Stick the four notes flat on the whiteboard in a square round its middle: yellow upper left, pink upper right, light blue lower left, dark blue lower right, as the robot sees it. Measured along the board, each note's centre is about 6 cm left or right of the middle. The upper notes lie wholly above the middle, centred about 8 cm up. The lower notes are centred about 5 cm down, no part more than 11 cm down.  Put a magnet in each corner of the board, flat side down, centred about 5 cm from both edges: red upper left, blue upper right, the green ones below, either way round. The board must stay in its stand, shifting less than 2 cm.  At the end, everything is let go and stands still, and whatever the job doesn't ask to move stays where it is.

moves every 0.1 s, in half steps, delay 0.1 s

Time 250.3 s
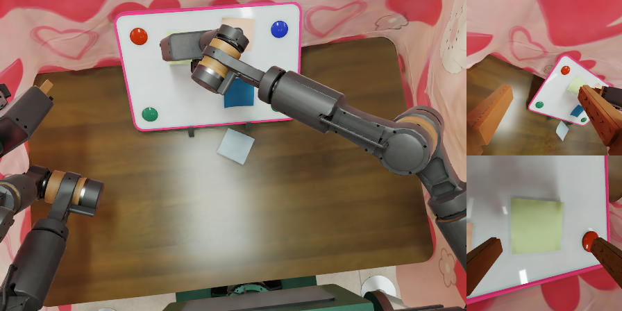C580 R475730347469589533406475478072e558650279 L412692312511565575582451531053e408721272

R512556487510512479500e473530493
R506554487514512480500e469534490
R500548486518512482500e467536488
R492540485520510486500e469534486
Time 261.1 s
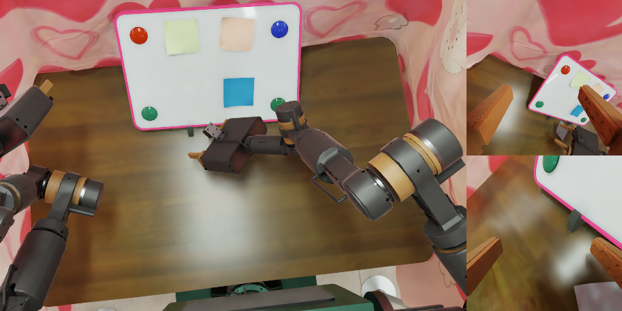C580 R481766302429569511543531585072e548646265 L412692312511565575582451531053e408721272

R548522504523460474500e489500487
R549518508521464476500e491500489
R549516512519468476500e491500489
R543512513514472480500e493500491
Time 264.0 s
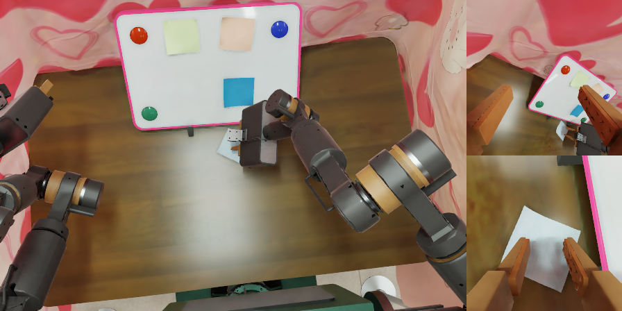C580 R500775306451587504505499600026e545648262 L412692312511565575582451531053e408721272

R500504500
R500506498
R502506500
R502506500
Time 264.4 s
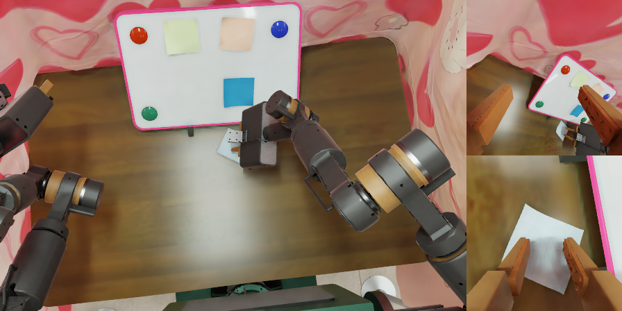C580 R500776305451587503505499600026e545648262 L412692312511565575582451531053e408721272

R500506500
R500506498
R500506498
R500506500
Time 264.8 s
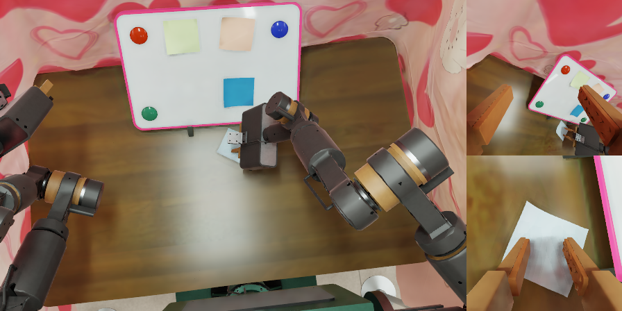C580 R500777304451587503505499600026e545649263 L412692312511565575582451531053e408721272

R500506500
R500506500
R500506500
R500506500
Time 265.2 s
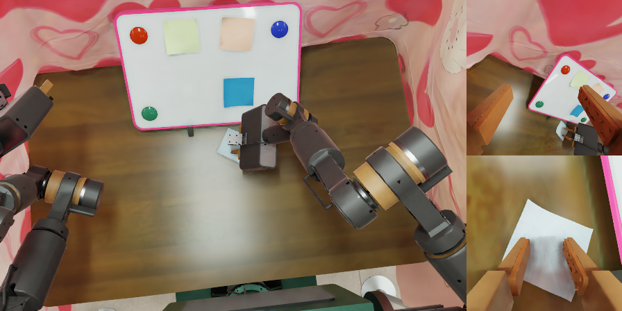C580 R500778304451587503505499600026e545650263 L412692312511565575582451531053e408721272

R500506500
R500506500
R500506500
hold
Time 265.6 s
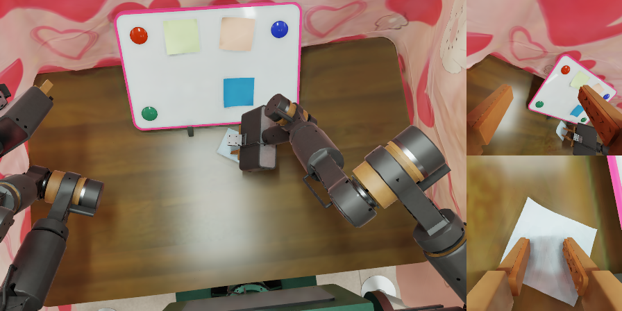C580 R500780304451587503505499600026e545651264 L412692312511565575582451531053e408721272

R500502500
R500504500
R500506500
R502504502
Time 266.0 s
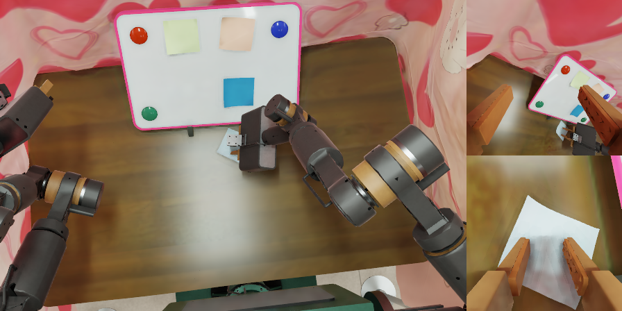C580 R500780304451587503505499600026e545651264 L412692312511565575582451531053e408721272

R500502500
R500502500
R500504500
hold
hold
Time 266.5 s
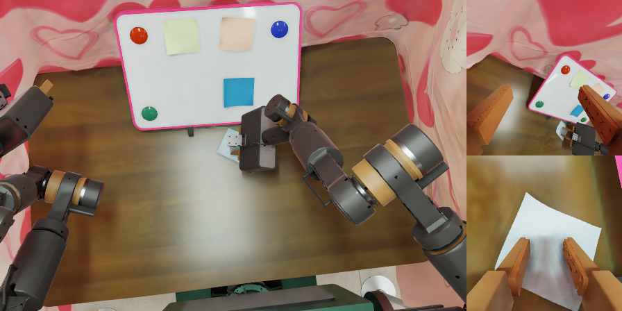C580 R500781304451587503505499600026e545652265 L412692312511565575582451531053e408721272

R500502500
R500504500
hold
R500502502
R500502500
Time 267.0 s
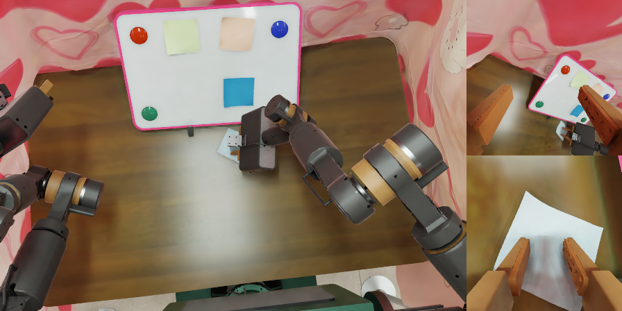C580 R500782304450587503505499600026e545652265 L412692312511565575582451531053e408721272

R500500500
hold
R500498498
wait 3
R500500502
R498502502
R498504500
hold
R502500496
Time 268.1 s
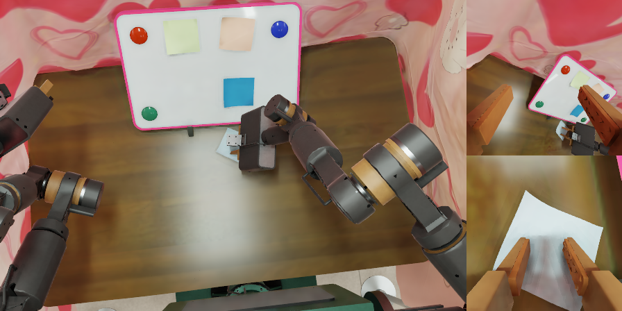C580 R500782304450587503505499600026e545652265 L412692312511565575582451531053e408721272

R505498494
R507498493498498500500
R507500491
R509502489500496500500
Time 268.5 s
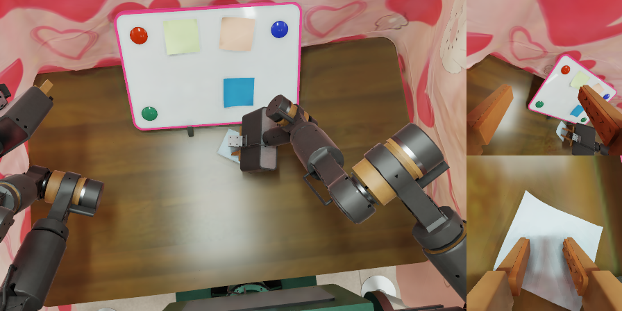C580 R501781303450587502504500600026e545651265 L412692312511565575582451531053e408721272

R510500485
R507500491
R507500491500498500500
R512500485
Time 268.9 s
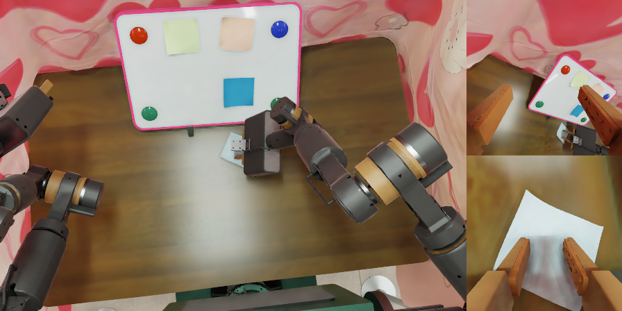C580 R503781301450587501502499600026e546650265 L412692312511565575582451531053e408721272

R512500485500496500500
R510500485
R509500489500498500500
R509500489500496500500
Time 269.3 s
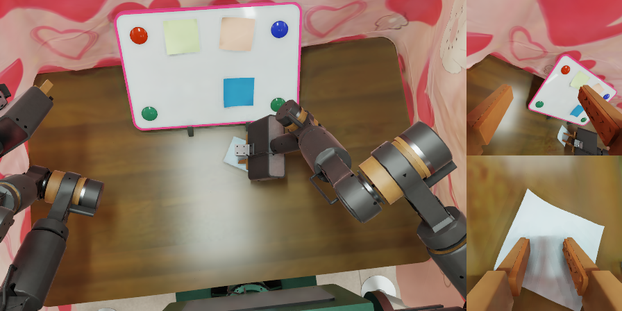C580 R505782298450587500500499600026e546649265 L412692312511565575582451531053e408721272

R512500485
R512500485500496500500
R512500485
R510500487
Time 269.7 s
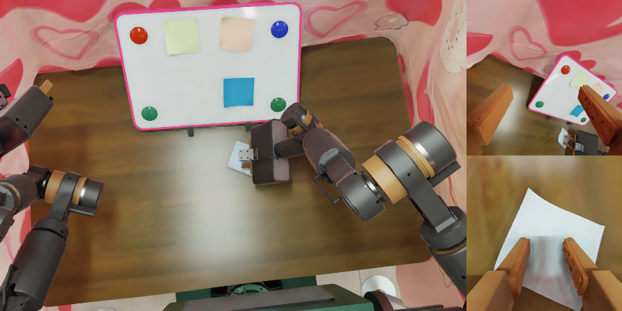C580 R507781295450587499497499600026e547648265 L412692312511565575582451531053e408721272

R510500487500498500500
R510500487500496500500
R512500487
R512500485500496500500
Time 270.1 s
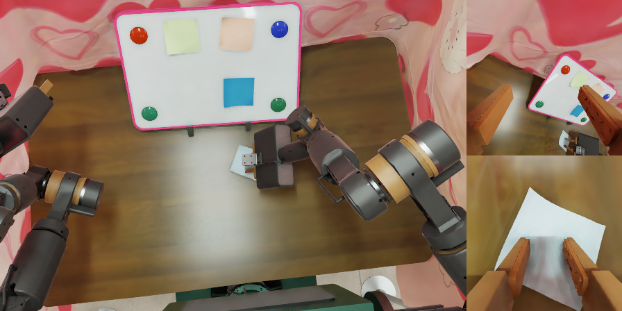C580 R510782291450587498495499600026e548647265 L412692312511565575582451531053e408721272

R510498487
R510500487500496500500
R512500485
R512500485500498500500
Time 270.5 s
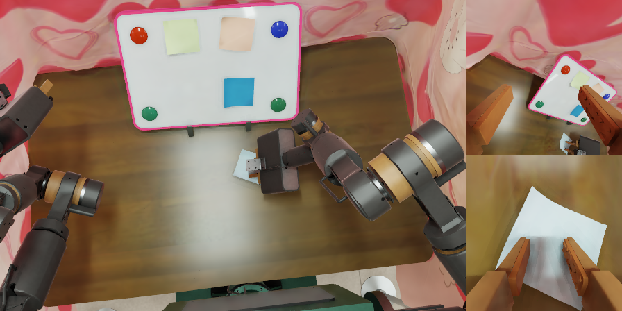C580 R512781288450587497492499600026e548646266 L412692312511565575582451531053e408721272

R510500487500496500500
R510500487
R509500489
R509500491498498500500
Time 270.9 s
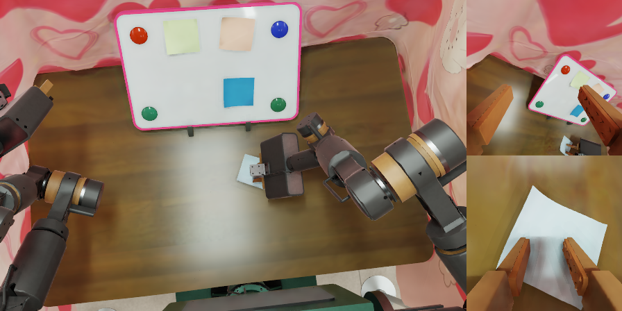C580 R514781286450587496490499600026e549645266 L412692312511565575582451531053e408721272

R507500491
R507500491500498500500
R507500491
R505500493500498500500
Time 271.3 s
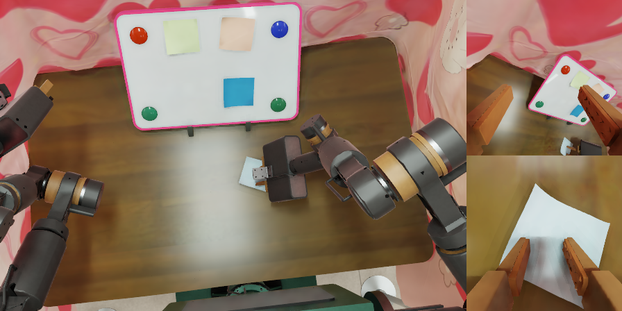C580 R515781284450587495488500599026e550645266 L412692312511565575582451531053e408721272

R505500493
R505500494
R502500496500498500500
R502500496
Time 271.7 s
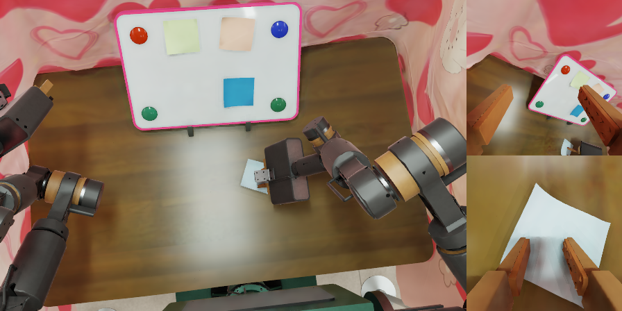C580 R516781283450587494487500599026e550645266 L412692312511565575582451531053e408721272

R505500494
R505500494
R502504496
R502504496500498500500
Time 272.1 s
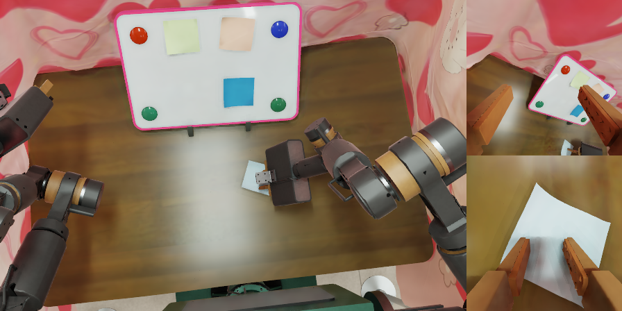C580 R517781282450587494487500599026e550644266 L412692312511565575582451531053e408721272

R503500494
R503498494
R504500496
R504500496
